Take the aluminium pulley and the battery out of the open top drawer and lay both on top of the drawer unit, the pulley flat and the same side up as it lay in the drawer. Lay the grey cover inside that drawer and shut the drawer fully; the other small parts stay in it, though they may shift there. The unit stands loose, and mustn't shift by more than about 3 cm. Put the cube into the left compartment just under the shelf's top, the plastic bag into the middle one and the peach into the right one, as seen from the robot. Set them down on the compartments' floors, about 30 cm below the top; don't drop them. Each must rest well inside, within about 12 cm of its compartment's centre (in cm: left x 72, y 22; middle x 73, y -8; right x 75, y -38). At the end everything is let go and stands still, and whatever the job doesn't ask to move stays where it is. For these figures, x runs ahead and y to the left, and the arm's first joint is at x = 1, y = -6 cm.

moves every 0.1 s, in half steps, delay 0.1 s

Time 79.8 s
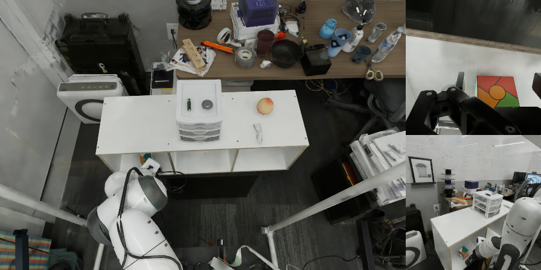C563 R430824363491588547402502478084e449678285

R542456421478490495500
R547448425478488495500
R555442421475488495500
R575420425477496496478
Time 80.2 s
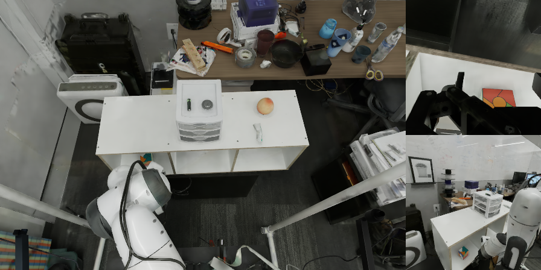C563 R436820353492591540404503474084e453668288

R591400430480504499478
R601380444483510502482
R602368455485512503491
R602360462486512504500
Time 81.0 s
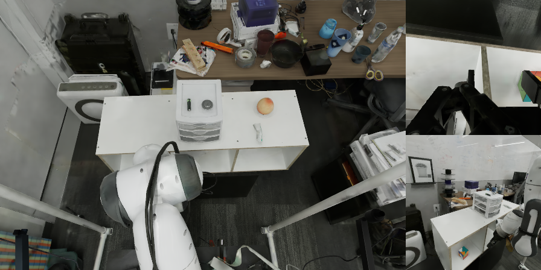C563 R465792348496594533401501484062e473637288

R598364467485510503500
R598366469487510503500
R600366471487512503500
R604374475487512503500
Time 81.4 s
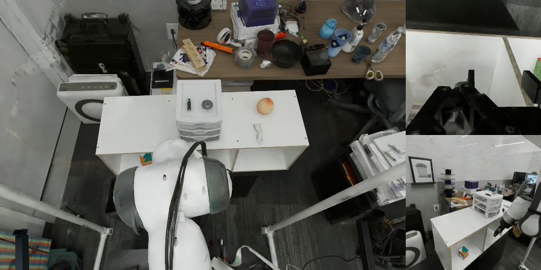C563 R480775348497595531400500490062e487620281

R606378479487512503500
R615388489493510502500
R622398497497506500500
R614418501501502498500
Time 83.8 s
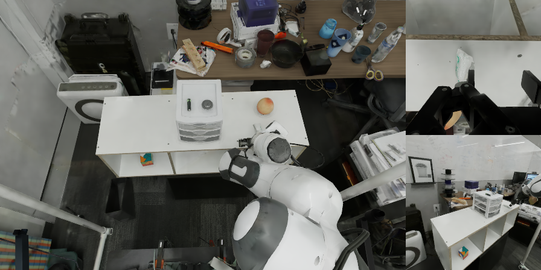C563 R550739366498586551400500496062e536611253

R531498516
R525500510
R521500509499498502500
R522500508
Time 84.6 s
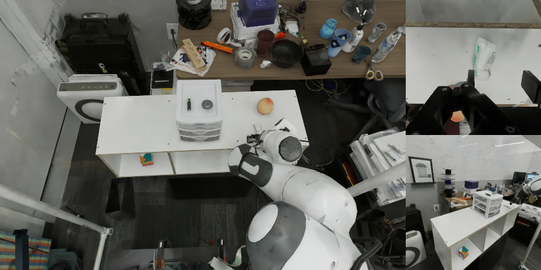C563 R557738370498584554400500495062e542614252

R512502502
R508504499
R504504498
R504504498
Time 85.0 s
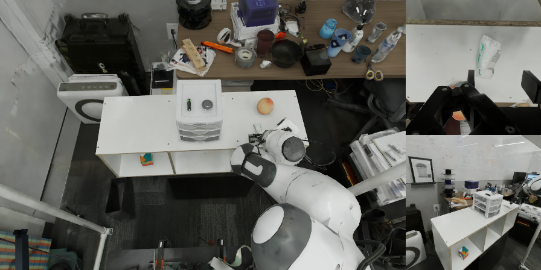C563 R559738370497584554400500495062e543615251

R505502497
R507502498
R506500499
hold
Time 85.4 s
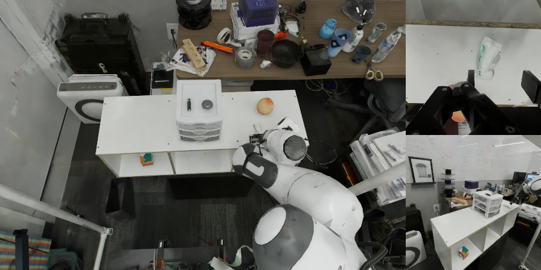C563 R559738370496585553400500493062e544616251

hold
R494500501
hold
hold
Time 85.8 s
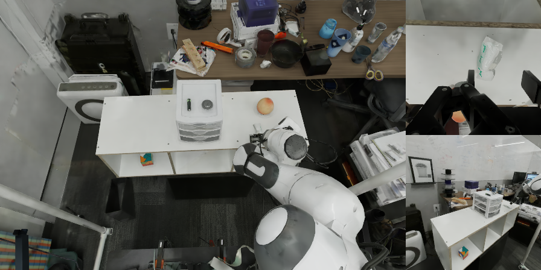C563 R559738370496585553400500493062e544616251

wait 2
R501516508
R505530519
R506550534
R507566548
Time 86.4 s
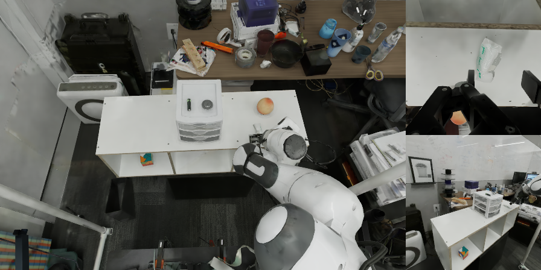C563 R559740371496585552400499493062e545617252

R508564550
R506558549
R508544540
R510532535505500497500
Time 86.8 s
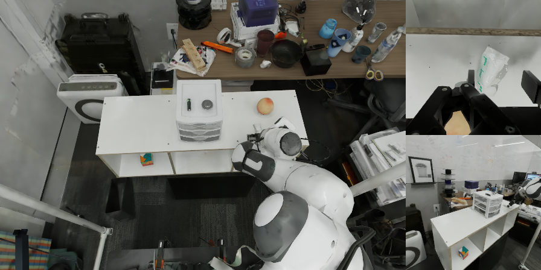C563 R559748376495586551400498493062e546623258

R511518525505500497500
R512508517505500497500
R510502513504502495500
R510500510504502495500
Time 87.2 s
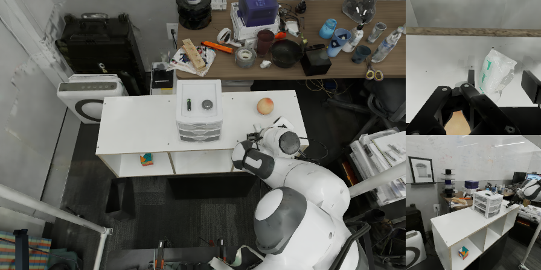C563 R559751378494586551400498493062e547627261

R506502508504500495460
R506502508504500495460
R506502505504500495460
R505502504503500497460
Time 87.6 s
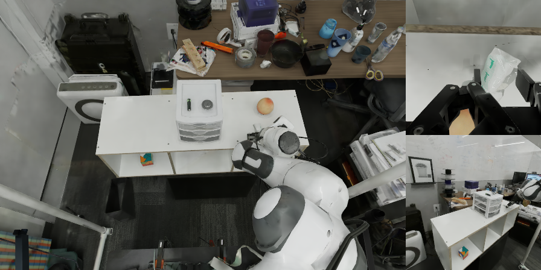C563 R560752379496585552400499493044e546627262

R502502501501500498461
R500500500500500500470
R500484497502500501472
R501468493502500501472
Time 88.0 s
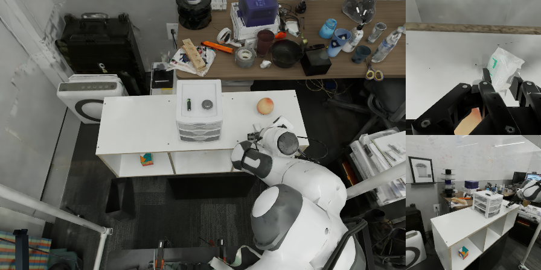C563 R560752379496585552400500493028e546627262

R500442487500500500472
R501420480
R499418473
R494428464494500501490
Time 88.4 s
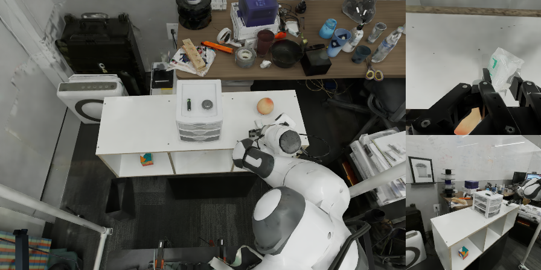C563 R561745381497583555400501493028e546625260

R491454461492500501490
R488474461490500502490
R488488464490500502490
R487494469492500504490
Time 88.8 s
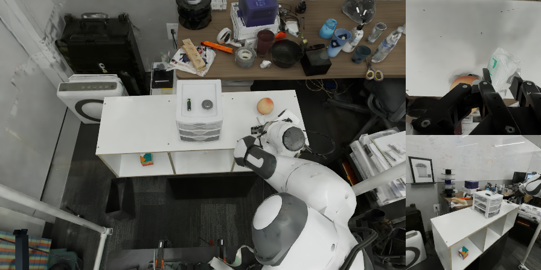C563 R562739380498583556400502493028e545621257

R489494470492500504490
R490492471492500504490
R494490476493500502490
R496490483
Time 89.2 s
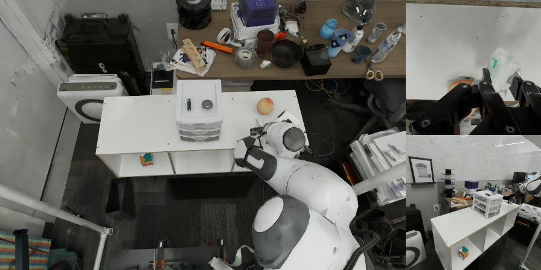C563 R560739378496584554400500493028e545620256

R498494490
R497498497
hold
R500502503
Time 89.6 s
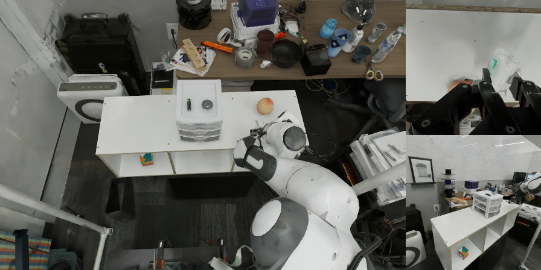C563 R560738376497585552400500493028e543618254

R502502504
R502502504
R502502504
R502502504
R502502504
R502502504
R502502504
R485504487499502502490
R470508470496506502490
R450510448490510502490
R437506432489514501490
R433498424487516500490
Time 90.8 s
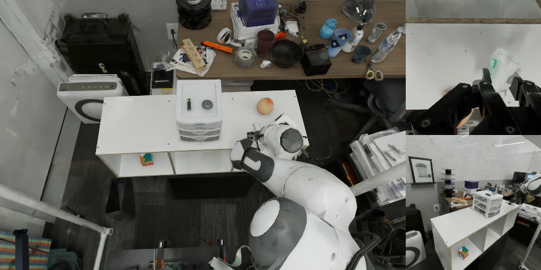C563 R556740372495587550400497495028e542616254

R434492417488518498490
R436490414488518498490
R439490413488518498490
R458488434493514496490
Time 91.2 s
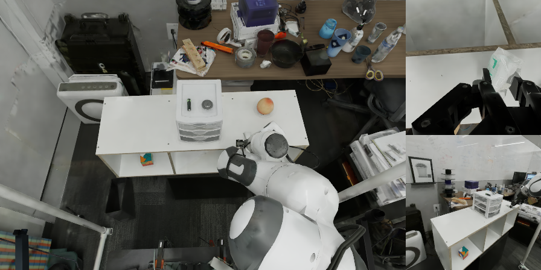C563 R545742362496590543400495502028e534610254

R457490436493514496490
R454494433493514496490
R443498427491516498490
R455494445494514498490
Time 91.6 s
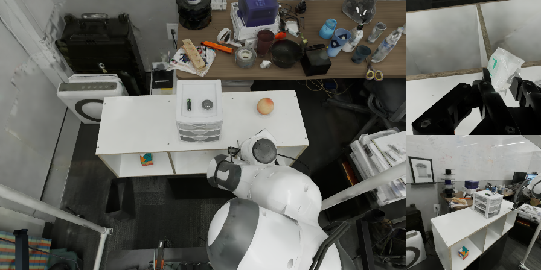C563 R538744353498593538400494508028e526605253

R452504448494514498490
R451514449491516498490
R444526446490518500490
R454518462493514499490
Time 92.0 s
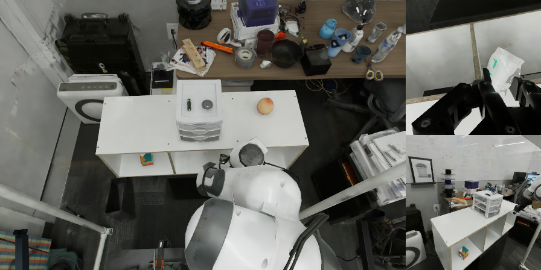C563 R530747345500595531401495515028e518602254

R456528471498508499490
R461542478501502498490
R459560477
R467552486
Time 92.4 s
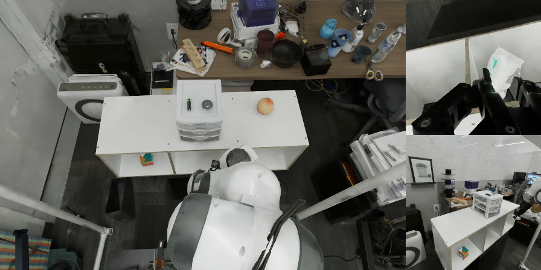C563 R523752339501596528402496518028e513602257

R470566496503498500490
R474578507504496498490
R473590511
R477576515
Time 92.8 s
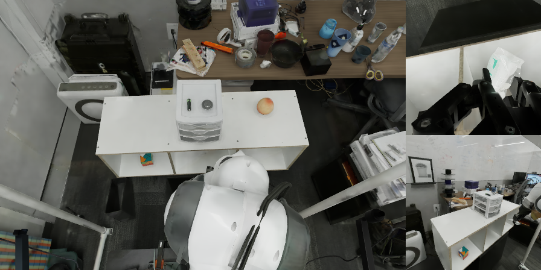C563 R519761337501596528402496517028e511606264

R481582520501496498490
R484586526
R483594527503496497490
R487576525504496498490
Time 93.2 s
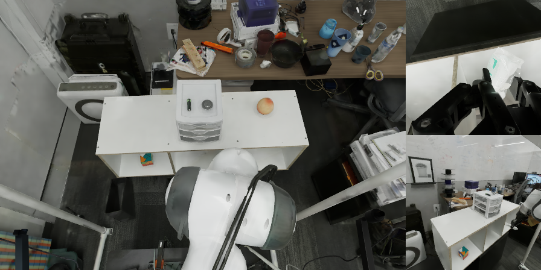C563 R515771337500596527401496516028e510614274

R482584524505494497490
R482590524505494497490
R482598524504494495490
R487580523503494497490
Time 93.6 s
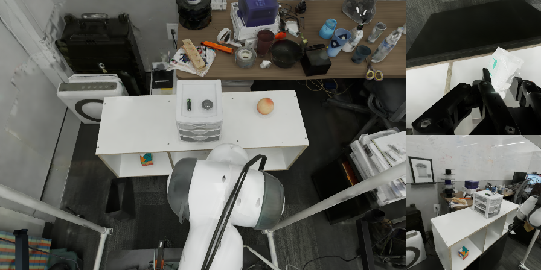C563 R512782338500596527401496515028e509623282

R485584524503494497490
R485588527505494497490
R481596529505492497490
R485580524504494495490
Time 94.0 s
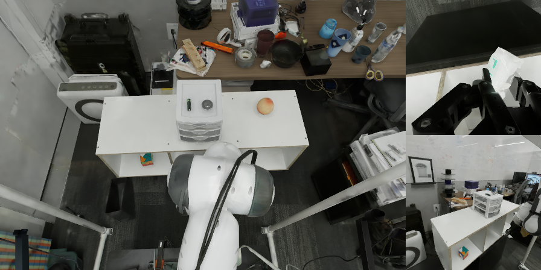C563 R510793340500597526401496513028e508633288

R484582531504492495490
R483584543507492495490
R481590552507492495490
R486572543507494495490
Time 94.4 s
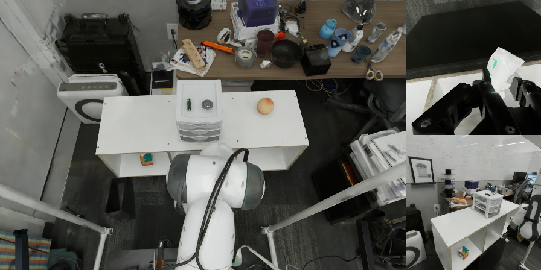C563 R507803343500597526401496511028e505644293

R487570554512494495490
R486566567518492494490
R485568581524492494490
R489556564518494494490
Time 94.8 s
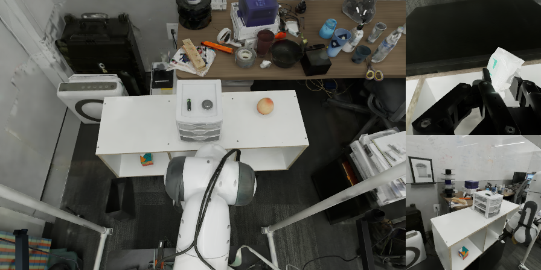C563 R504812350500595530401497510028e503654297

R489552569519494493490
R489546579521494494490
R488542594524492494490
R488536574518494494490
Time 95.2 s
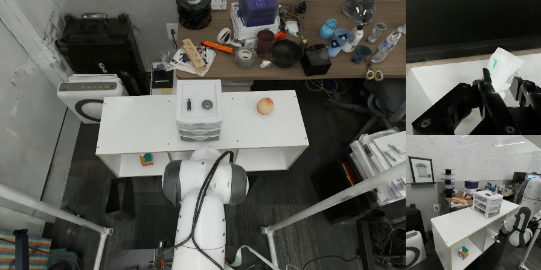C563 R502817360501593537400498509028e500663298

R490536572518494494490
R489536569518494494490
R491534570518494494490
R493530556515494494490
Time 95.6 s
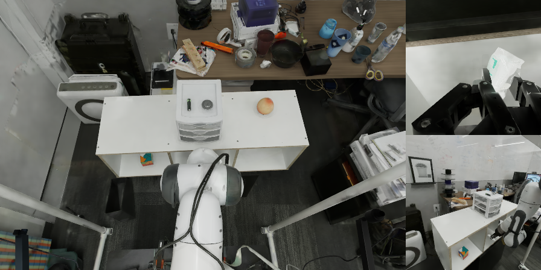C563 R501820370502590543400498507028e498670299

R495528547515494494490
R495524540512496495490
R495522537512496495490
R495520535511496496490
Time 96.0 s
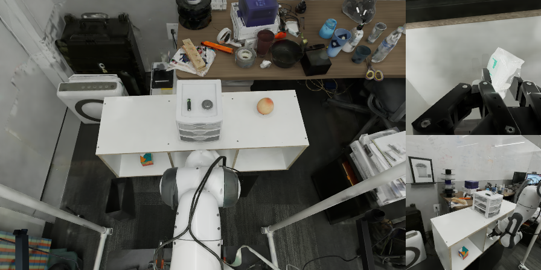C563 R500822377502588548400499507028e497676299

R494518529511496496490
R496518523508496496490
R496522517508496496490
R494526513508496496490
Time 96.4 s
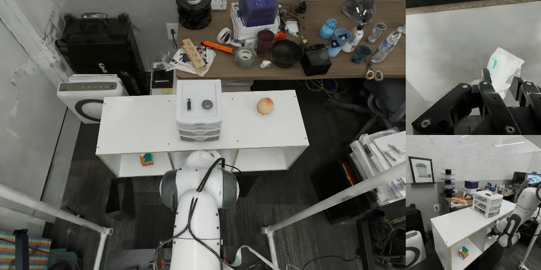C563 R500823382502586550400499507028e496680299

R495526509505496497490
R495522506505496497490
R495518503505496497490
R496514502504496495490
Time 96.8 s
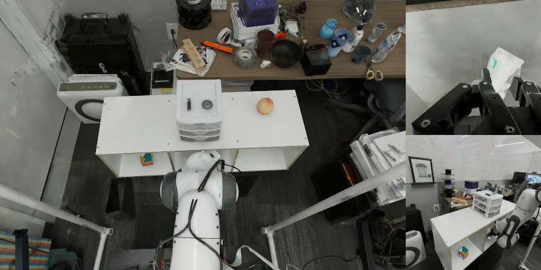C563 R500825383502586551400499507028e496682298

R496512499504496495490
R496512499504496495490
R496510499
R497506500504498498532
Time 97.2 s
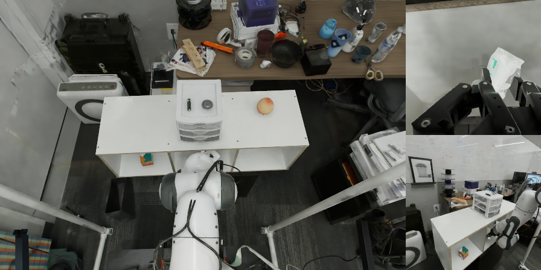C563 R500826383503585552400500506028e496684298

R500502500501498498532
R502498501500500500532
R503496503500500500523
R502496501500500500514
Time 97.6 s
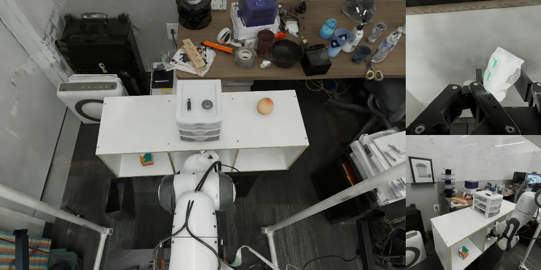C563 R500827383503585553400500505050e495685298

R501498498499500502505
hold
hold
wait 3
R498498496
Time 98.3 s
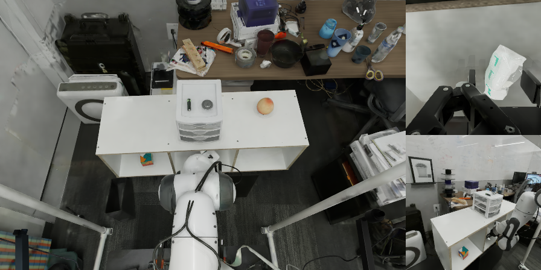C563 R500826383503585553400500505060e495685298

R495498496
R494498498
R495498496
R497498497
